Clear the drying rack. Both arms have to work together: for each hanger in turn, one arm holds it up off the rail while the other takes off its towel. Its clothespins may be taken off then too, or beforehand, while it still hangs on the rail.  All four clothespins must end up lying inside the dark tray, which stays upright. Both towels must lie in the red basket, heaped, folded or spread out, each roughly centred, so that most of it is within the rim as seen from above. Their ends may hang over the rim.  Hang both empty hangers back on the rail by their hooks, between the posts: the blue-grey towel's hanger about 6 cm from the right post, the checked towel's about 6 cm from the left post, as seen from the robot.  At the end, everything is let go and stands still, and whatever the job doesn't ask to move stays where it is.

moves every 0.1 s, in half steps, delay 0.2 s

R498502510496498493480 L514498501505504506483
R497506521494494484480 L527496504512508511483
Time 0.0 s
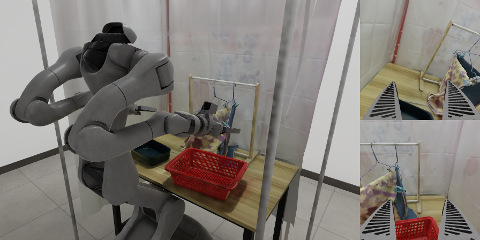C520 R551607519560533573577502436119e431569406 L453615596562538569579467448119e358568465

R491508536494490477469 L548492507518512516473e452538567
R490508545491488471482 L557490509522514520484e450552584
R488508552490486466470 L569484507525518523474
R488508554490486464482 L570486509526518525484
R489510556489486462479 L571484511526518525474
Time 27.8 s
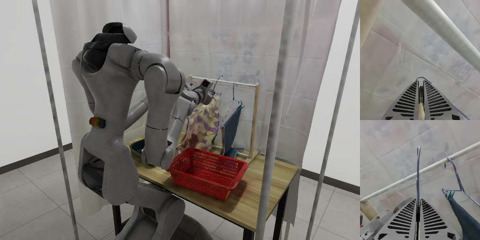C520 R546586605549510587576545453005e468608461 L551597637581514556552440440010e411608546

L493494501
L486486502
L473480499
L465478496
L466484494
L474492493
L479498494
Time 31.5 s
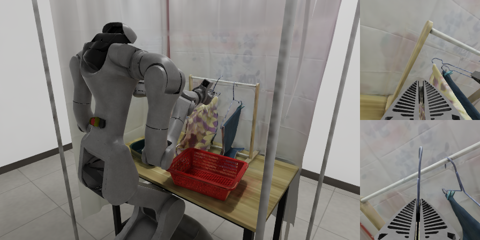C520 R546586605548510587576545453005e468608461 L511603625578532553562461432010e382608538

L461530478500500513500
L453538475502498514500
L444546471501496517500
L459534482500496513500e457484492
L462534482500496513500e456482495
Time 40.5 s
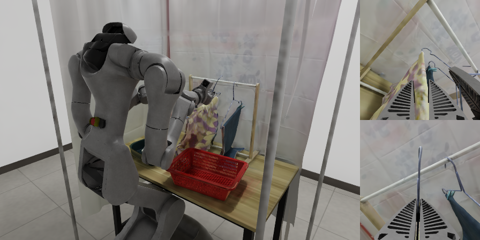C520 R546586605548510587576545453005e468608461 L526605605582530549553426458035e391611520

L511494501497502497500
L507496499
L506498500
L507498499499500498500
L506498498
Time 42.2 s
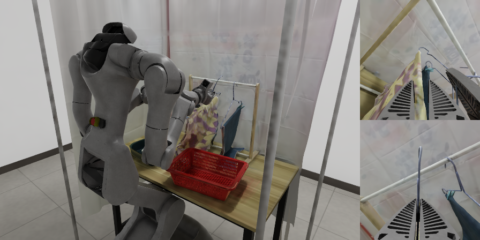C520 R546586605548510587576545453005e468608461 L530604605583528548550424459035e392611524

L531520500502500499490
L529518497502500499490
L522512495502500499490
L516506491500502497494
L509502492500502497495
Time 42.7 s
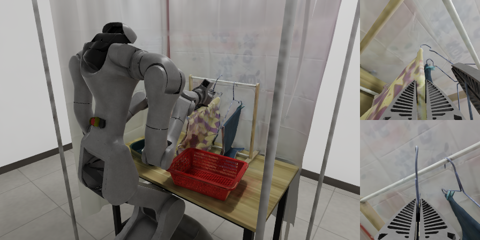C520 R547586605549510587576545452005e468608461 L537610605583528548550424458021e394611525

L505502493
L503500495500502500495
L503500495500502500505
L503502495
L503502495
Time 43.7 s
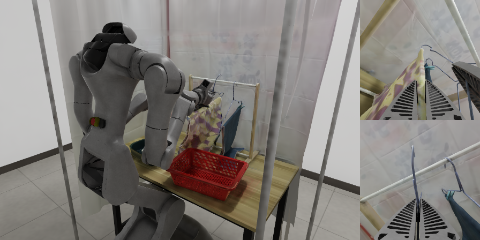C520 R547586605549510587576545453006e468608461 L538610605584527548549423458019e394611525

L476484512
L473486518
L464490525
L458494528
R505500496 L468498524
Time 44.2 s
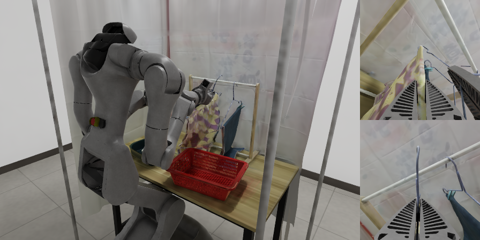C520 R546586605548510587576545453005e468608461 L534606606585526546547423457019e393611526

R509500495 L470502523
R512500495 L467502525
R515500493 L466502528
R516498491 L469504526501494504500
R518496490499506498504 L474506525501494504500
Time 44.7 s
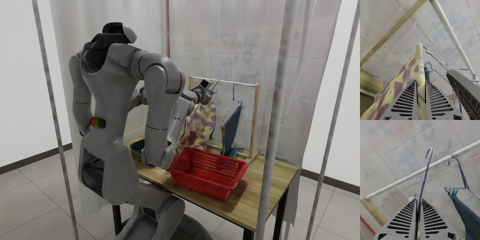C520 R544587606546510588577546455007e467608461 L529604608585526545546422457019e389611526

R519496492 L474508525500494503500
R521496490502506499500 L473508527500494503500
R521494490502506499500 L473506527503494503500
R522494489500506497500 L473506527503494503505
R522494489500506497500 L473506527501494504500
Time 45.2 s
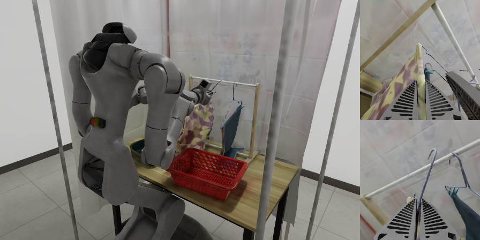C520 R543587606546511588577546455007e467608461 L526604609586526545546422457017e388611526

R522494489500506497500 L475508526501494504505
R521492490500506497500 L481510524501494504500
R515492493 L489506512500496503505
R506496498 L492504509
R504498499 L500500500500500500505
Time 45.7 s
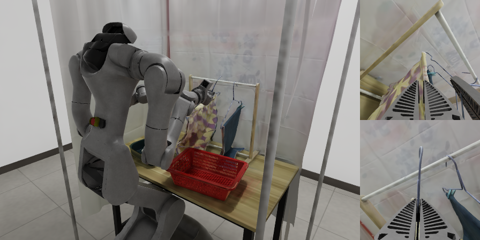C520 R546587605548510587576545453005e467608461 L523604612584526547548423457010e387611527

L500500500500500500505
hold
L498502501500500500505
hold
L497502503500498500505
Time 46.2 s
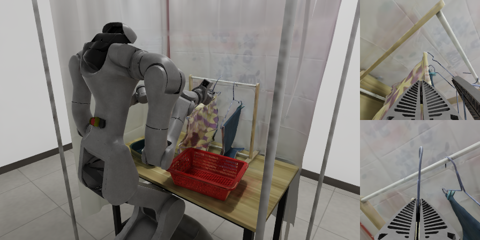C520 R546586605548510587576545453005e467608461 L523604612584527547548423457001e387611527

hold
hold
hold
hold
hold
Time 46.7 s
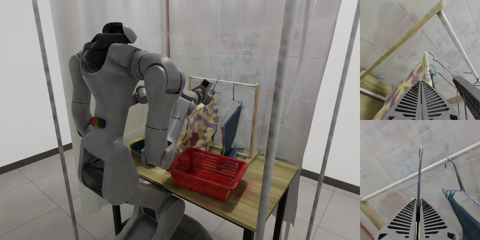C520 R546586605549510587576545453005e468608461 L523605612584527547548423457000e387611526

hold
L506496495499498498523
L514494491499498496523
L518494487499496493526
L523496484499494490513
L527504482498496491500
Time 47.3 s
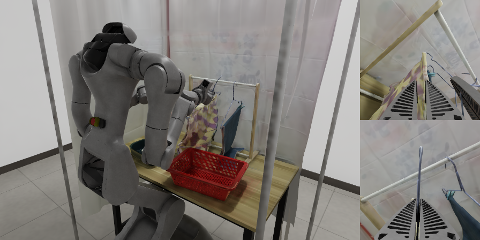C520 R546586605549510587576545453005e468608461 L525603611584525548547422458023e388611525

L527512485498496494500
L527516488499498498494
L524520488499500498494
L519516492500500500488
L516514494500500500491
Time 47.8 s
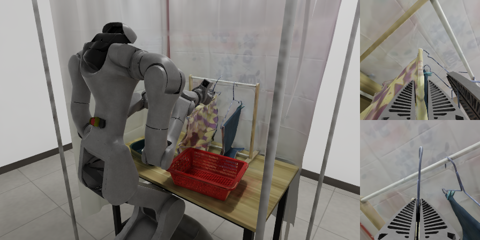C520 R546586605549510587576545453005e468608461 L532605607584521550544420460028e390611521

L510508497500500500494
L506506498
L504502499
hold
L502500499500500500494e493500511
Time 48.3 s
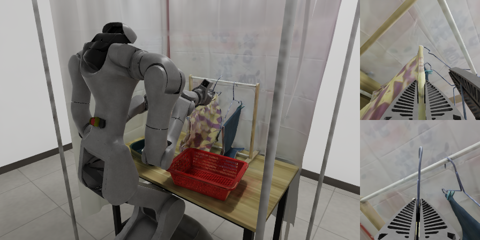C520 R546586605549510587576545452005e468608461 L534608606584521550544420460016e391611520

L500500500500500500494e493500511
L501500502500500500492
L501500502500500500495
L500500500500500500493
L500500500500500500504
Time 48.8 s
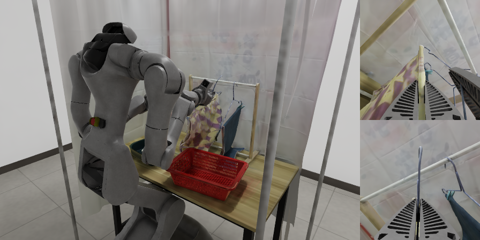C520 R546586605549510587576545452005e468608461 L534607606584521550544420460014e391611521

hold
L498498501498502501500
L495496504
L491490508498504501500
L489488509498506501500
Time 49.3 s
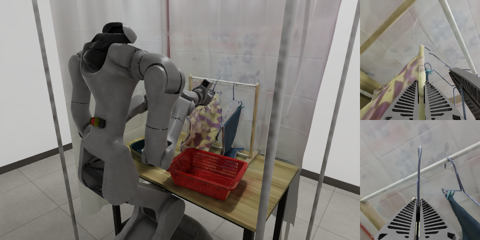C520 R546587605549510587576545452005e468608461 L534607606584522550544420460013e391611522

L492488509
L492488509498504501500
L494488508
L496490508
L498492507
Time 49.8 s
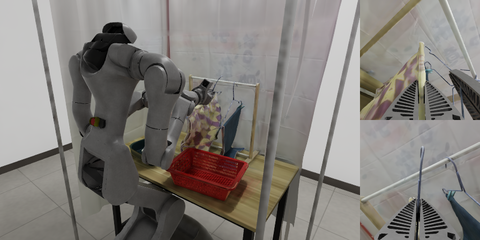C520 R546586605548510587576545453005e468608461 L533606607586524546544419461013e390611525

L497492505
L497494505
L497494505
L498494504
L500496503
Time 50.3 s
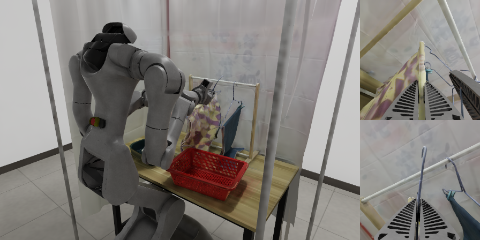C520 R546586605548509587576545453006e468608461 L532606607586524546544419460012e391611525

L500496503
hold
hold
hold
hold
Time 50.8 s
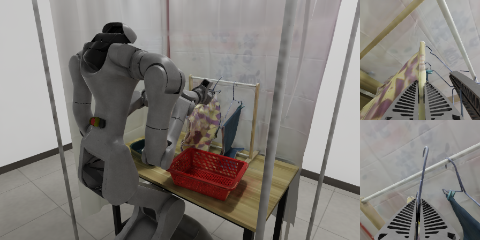C520 R546586605548509587576545453006e468608461 L532605608586524546544419460012e391611526

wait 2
R500504500 L500500500500500500514
R500504500 L500500500500500500509
L500502497500500500505
L500506497
L500506497
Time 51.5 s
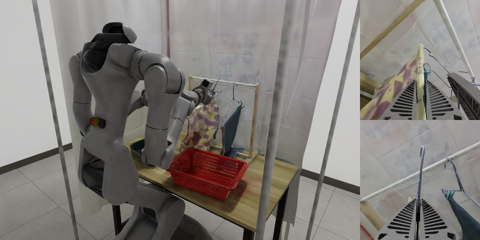C520 R546586605549510587576545452005e468608461 L532604608586523546543419460021e391611526

L500506497
L500506497
L500506497
L500504497
hold
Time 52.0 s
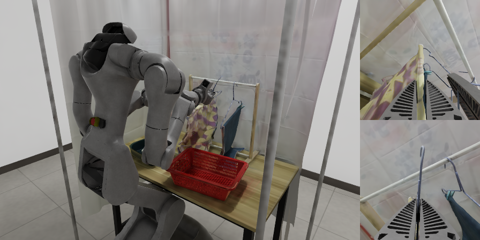C520 R547586605549510587576545452005e468608461 L532604608586523546543419460021e391611526

hold
hold
hold
hold
hold
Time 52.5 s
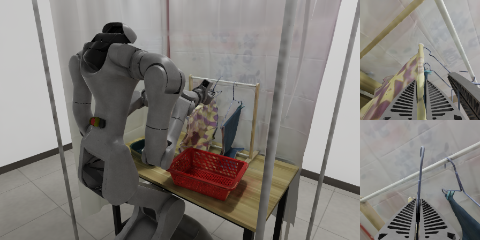C520 R546586605549510587576545452005e468608461 L532605608586523546543419460021e391611526

hold
L498500501500500500494
L497502503502502499494
L497502503
L497502505502502499500
L498502504502500499495
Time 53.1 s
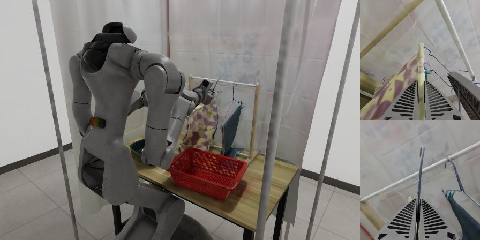C520 R546586605549510587576545452005e468608461 L532605608586523546543420459015e390611526

L498502501502500499495
L500500500500500500493
L500500500500500500494
L500500500500500500495
L500500500500500500495
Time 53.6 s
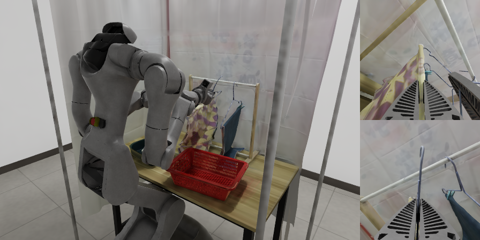C520 R546587605549510587576545453005e468608461 L531605608586522546543420458010e389611526

L500500500500500500504
L497498503
L493496504
L488494507
L486494509
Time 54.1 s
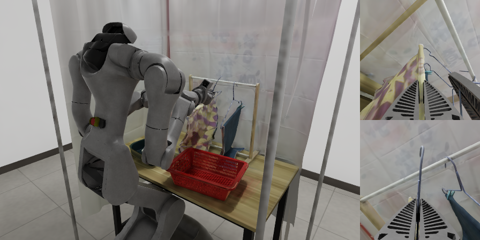C520 R546587605549510587576545453005e468608461 L531605609586522546543420458010e389611526

L490494506
L490494506
L488494507
L488496507
L492498506
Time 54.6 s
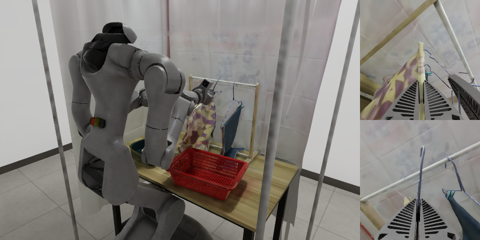C520 R546586605549510587576545453005e468608461 L529604610586522546542420458010e388611526

L492498506
L491496508
L491498508
L494500505
L497500505
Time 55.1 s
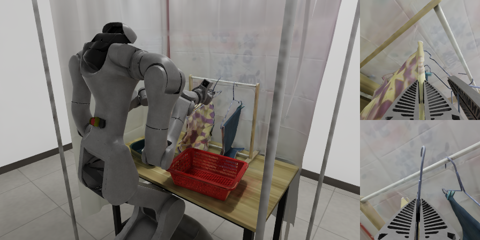C520 R546586605549510587576545453005e468608461 L528603610586522545542419458009e387611527

L497500505
L497500505
L495500504
L495500504
L497500505
L498500504
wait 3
L501500504
L502498506
L505496506
L506494508
L506494508
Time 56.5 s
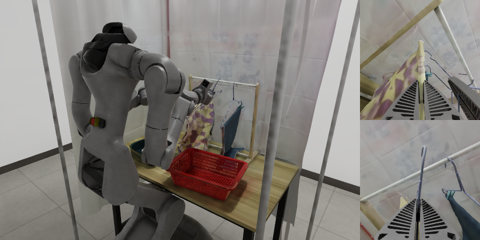C520 R546587605549510587576545452005e468608461 L528603611586522545543420458009e387611527

L506494508
L504496505
L503496503
L503496503
L501496504
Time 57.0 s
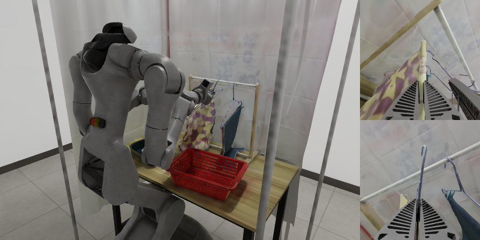C520 R546586605549510587576545452005e468608461 L529603612586522545543420458010e389611528

L500496503
L501496502
L501496502
hold
L500496503
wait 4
R497502497504498505500 L498496501498500491500
R497502497506496508500 L496496501496500485500
R499506493509496511500 L493500501492498478500
R499506490512496514500 L490498501490496472500
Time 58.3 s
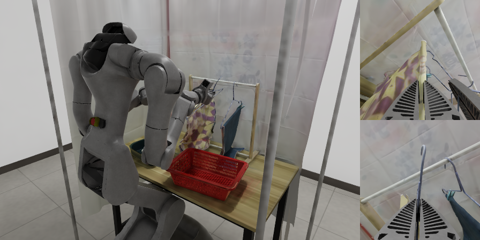C520 R546586605548509587575546453005e467608460 L529602612587520545540418458010e388611527

R497510490513494515500 L489500499488496471500
R495512491513492515500e498502478 L486502499489496468500
R495514491513492515500e500502479 L486502499487496466500
R495514491513492515500 L487502497486496468500
R495514491514494517500 L489500496486496468500
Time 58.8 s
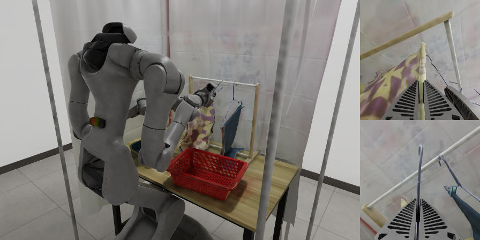C520 R547586603544505590571560462005e465608458 L526602612589503546520408466010e385610520

R498514491514494517500 L491500495486498468500
R496512493514494517500 L491502492484500469500
R498512491513494515500 L492502494483502470500
R496512493513492515500e506502485 L494502492482504473500e493500511
R498512491514492517500e507504484 L495502491482506473500e490500519
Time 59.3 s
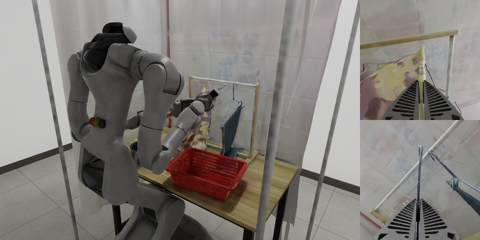C520 R546589601538499592564572474005e464608455 L523603612586485548495403478009e385610514

R499510493513494513500 L496500493485508476500
R499510493510496512500 L498500494486508478500
R499508496508496509500 L499496496491506484500
R500506497506498508500 L502496499494504487500
R500504497 L503494500498502491500
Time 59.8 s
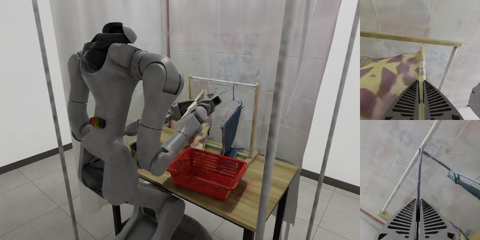C520 R545591599534494594556582485005e464608453 L521604612584475548475403492009e385610517

Re509504489 L503492500
Re512504490 L502492499
L503492497
R495498504 L503492495e493500511
R495498504 L503492495e492500509
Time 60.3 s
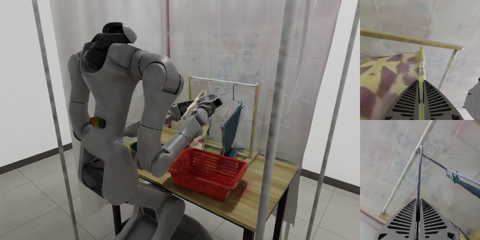C520 R546592598534493594554583487005e465608451 L520604613583472548472404493009e385610518

R496498501 L503496495
R497498500 L503496495
L503496495
L503496495
hold
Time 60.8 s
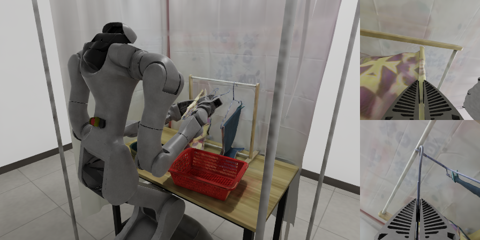C520 R546592599534493594554583487005e465608451 L521604613583472547471404494009e385610519

hold
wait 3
L498500504500502500500
R502500499 L495500507500504500500
R502500496 L492502509501508502500
R503500495499498498500 L491504511503510503500
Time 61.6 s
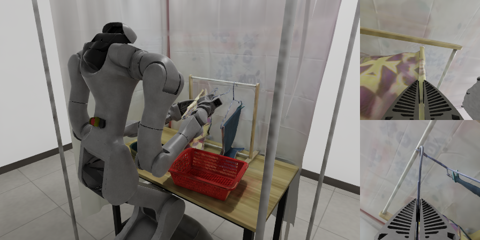C520 R546591599534493594554583487005e465609451 L521603613584471547470405494009e384610520

R503498487494496492500 L494500505506510508500
R504494483491496486500 L496498501507508512500
R502486477485492479500 L497490497510504521500
R501484473481490474500 L499484490510500528500
R497476471478488471500 L500480482513498534500
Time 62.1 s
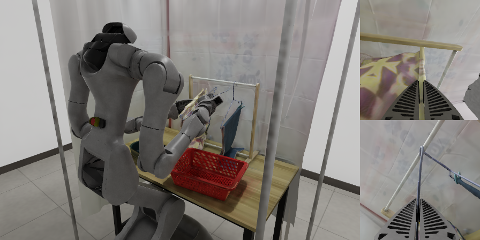C520 R545590596530494595559579486005e469609449 L519603615588475540476403492009e380609525

R497476471476488468500 L499480483515496537500
R497474471477486467500 L498478486517494538500
R497474471477486467500 L499478483514494538500
R495470465479486465500 L499476483514496538500
R493462461482484466500 L500474484515496537500
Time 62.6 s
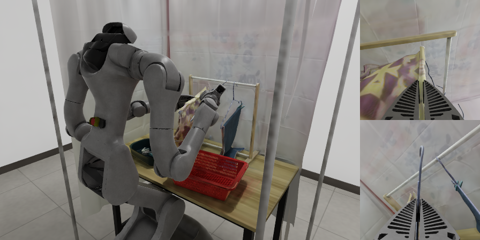C520 R543584590519506598579559481005e484611443 L520598611591498541506402481009e376608523

R491458452487482469500 L502472477516500531500
R489456447490482472500 L501472476513502528500
R488466455492486478500 L499480480510502521500
R488460461496488480500 L497474471507508512500
R487448459500486482500 L492476462508514509500
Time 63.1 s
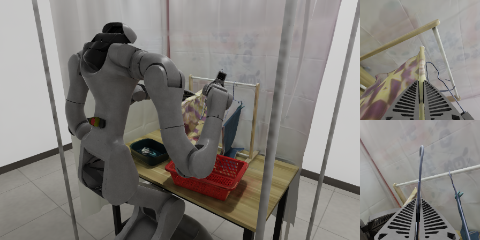C520 R541575579508515599593535487005e503608438 L520593606588519543533410472009e377608528

R488446461500486482500 L487478466509516511500
R491442476503490482500 L484476456508520506500
R492432491504492483500e556474495 L481470446506526500500e468484524
R493432495507494486500e556472495 L482478447504526502500
R504432507507500486500 L482482450504524502500
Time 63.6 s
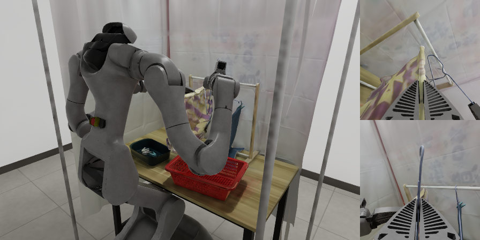C520 R536562571499513599598521498005e514604435 L518585596592521532533413463009e373606534

R503428519508500488500 L480478451506524500500
R499422524511500488500 L482478450504524499500
R503448516506500492500e537480513 L487488466503516500500
R502446514508500494500e540476513 L489490468504516502500e472476532
R504438520508502491500 L487482456506522500500e469470541
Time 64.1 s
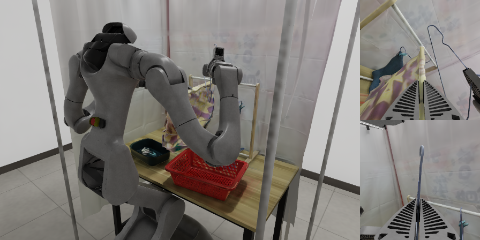C520 R535545574498507600599512501005e526599439 L514579583597519512523413455009e366602541

R499424524509502489500 L484480450506524500500
R503444516508500494500 L489490468504516502500
R504446515508500494500 L496490461508518501500
R501444517508500494500 L502484443511524501500
R502446514508502494500 L503486451511522501500
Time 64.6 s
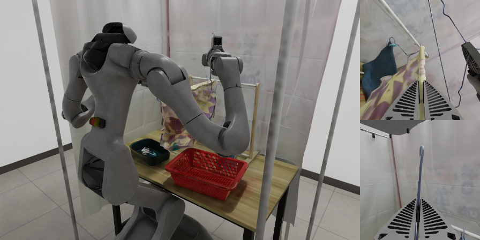C520 R534532578498501600600506502005e535593445 L511574572598519496514414450009e362596549

R503462510506502495500 L514492452514520501500
R502474506 L525494440520522502500
R507480505 L525494445518520500500
R505488503 L527494451520518502500
R504496502 L533496446523518502500
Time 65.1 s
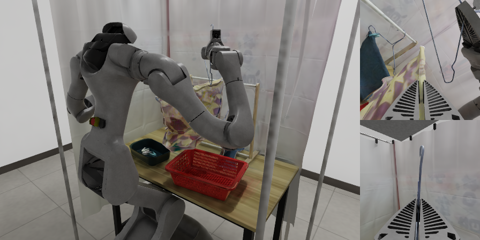C520 R534524581498497600600502502005e539590450 L515571557596520479503420440009e365593560

L530494454521516500500
L531494453518516500500
L534498448518518503500e551472561
L532496457518514503500e549470555
L537496466513510503500
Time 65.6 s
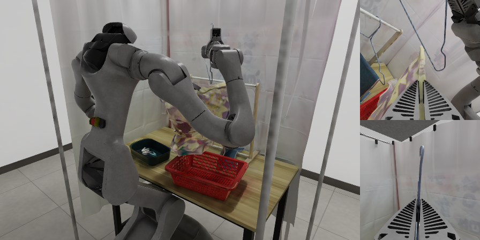C520 R534523581498497600600502502005e540589451 L522570542591525466493429430009e376590571

L543498458507510505500
L538498468505506503500
L535494473503504503500e544474534
L535500473500502506500e540472532
L533500483500500506500
